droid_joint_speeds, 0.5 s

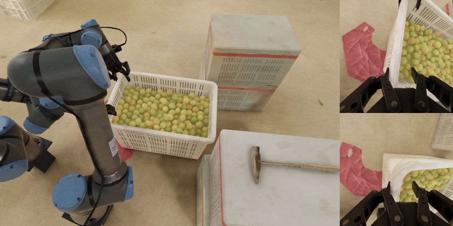R joints -56 -117 -86 -88 72 19, 533 43 282, -1 -46 -89, 52 -76 39, 57. L joints -128 -79 -147 -14 97 -63, 330 -50 287, 50 -10 -86, 52 -76 39, 57. Camera 42 -585 1073, 48 32 -82, 56 -83 0

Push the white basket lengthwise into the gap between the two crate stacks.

[0.01, -0.01, 0.00, 0.01, 0.02, 0.01, 0.36, 0.01, 0.00, -0.01, -0.01, 0.01, 0.00, 0.36]
